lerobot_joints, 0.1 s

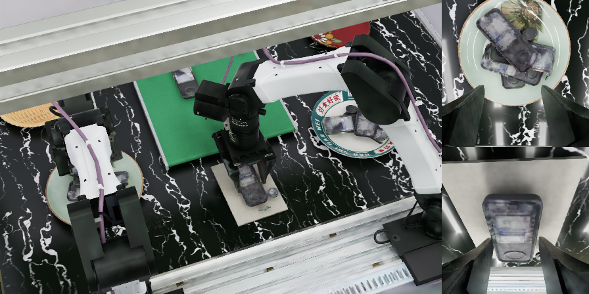R joints 50 123 91 -59 -1 49, 220 6 30, -2 0 -100, 2 -100 0, 46. L joints -1 71 53 -37 -1 -1, 292 308 136, 56 1 -83, 1 -100 0, 64. Camera -522 323 1198, 57 -20 -80, -33 -94 0
{"right_j1.pos": 49.9, "right_j2.pos": 123.0, "right_j3.pos": 90.9, "right_j4.pos": -58.5, "right_j5.pos": -1.3, "right_j6.pos": 49.0, "right_grip.pos": 53, "left_j1.pos": -1.2, "left_j2.pos": 70.8, "left_j3.pos": 52.5, "left_j4.pos": -37.5, "left_j5.pos": -1.2, "left_j6.pos": -1.1, "left_grip.pos": 74}

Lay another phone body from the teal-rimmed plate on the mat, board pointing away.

{"right_j1.pos": 50.6, "right_j2.pos": 123.7, "right_j3.pos": 90.8, "right_j4.pos": -57.7, "right_j5.pos": -1.0, "right_j6.pos": 50.1, "right_grip.pos": 1, "left_j1.pos": -1.2, "left_j2.pos": 70.8, "left_j3.pos": 52.5, "left_j4.pos": -37.5, "left_j5.pos": -1.2, "left_j6.pos": -1.1, "left_grip.pos": 74}
